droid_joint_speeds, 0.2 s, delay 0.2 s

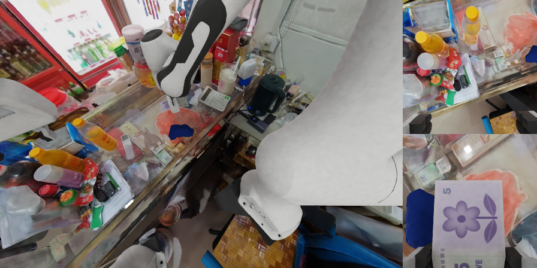R joints -30 33 40 -130 -46 146 14, 500 -123 122, -2 -5 -100, 97 -23 -1, 63. L joints 0 -38 0 -160 0 121 45, 325 236 361, -2 -1 -100, 1 -100 1, 78. Camera 59 -20 600, 42 -24 -88, -50 -87 0

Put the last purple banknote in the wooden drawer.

[0.01, 0.01, -0.01, 0.00, 0.00, 0.01, 0.00, 0.22, 0.00, 0.00, 0.00, 0.00, 0.00, 0.00, 0.00, 0.00]
